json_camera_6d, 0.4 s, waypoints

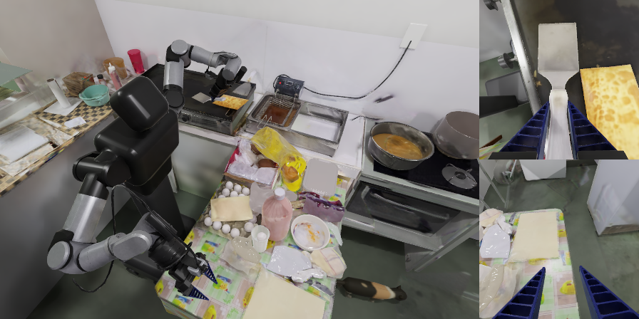R -91 417 786, 70 69 19, -46 64 -62, 51. L -150 -358 1453, -44 32 84, 64 -55 54, 30. Camera 1108, 0 -69 -72
{"right": {"position": [-0.091, 0.417, 0.786], "rotation": [0.547, -0.342, -0.764, -0.461, 0.639, -0.616], "gripper": 0.051}, "left": {"position": [-0.150, -0.358, 1.453], "rotation": [-0.629, -0.776, -0.035, 0.643, -0.546, 0.537], "gripper": 0.030}}

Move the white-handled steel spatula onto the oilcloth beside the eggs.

{"right": {"position": [-0.091, 0.417, 0.786], "rotation": [0.548, -0.342, -0.764, -0.461, 0.638, -0.617], "gripper": 0.050}, "left": {"position": [-0.153, -0.372, 1.445], "rotation": [-0.490, -0.868, 0.077, 0.810, -0.421, 0.409], "gripper": 0.000}}
